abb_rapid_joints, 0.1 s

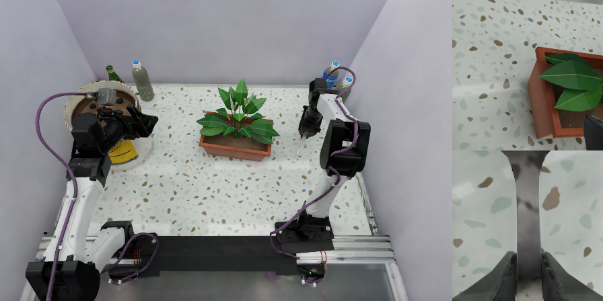R joints -10 106 81 -51 5 15, 359 -377 72, 22 -13 -97, -43 -90 2, 13. L joints -3 51 48 -8 24 -20, 315 206 291, 87 -46 -18, -35 -84 42, 85. Camera -204 10 951, 50 -6 -86, -8 -100 2
T_ROB_R: MoveAbsJ [-10.4,106.0,80.8,-50.9,5.4,14.7], vmax, fine, tool0;
T_ROB_R: g_MoveTo 13.1;
T_ROB_L: MoveAbsJ [-3.0,51.4,48.3,-8.3,24.1,-20.3], vmax, fine, tool0;
T_ROB_L: g_MoveTo 85.2;

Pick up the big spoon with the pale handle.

T_ROB_R: MoveAbsJ [-10.8,96.7,73.5,-49.9,5.8,17.3], vmax, fine, tool0;
T_ROB_R: g_MoveTo 0.0;
